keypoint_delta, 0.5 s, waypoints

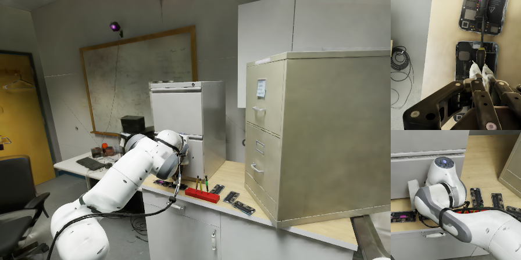R -165 642 1207, -19 98 8, 39 0 92, 10. Camera 669, -1 23 97, 100 4 0

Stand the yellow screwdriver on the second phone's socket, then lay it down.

R500500497517503504509503485
